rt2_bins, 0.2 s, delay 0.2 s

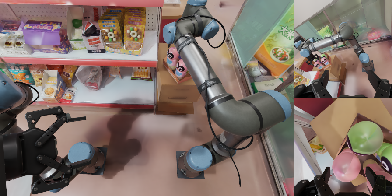R 555 -176 577, 10 13 -99, -52 -84 -16, 81. L -72 97 889, 40 -77 -50, -88 -18 -44, 88. Camera -169 -32 1239, 51 1 -86, 4 -100 1

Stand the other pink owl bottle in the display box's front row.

0 126 124 144 127 128 128 1 128 128 128 128 128 128 0
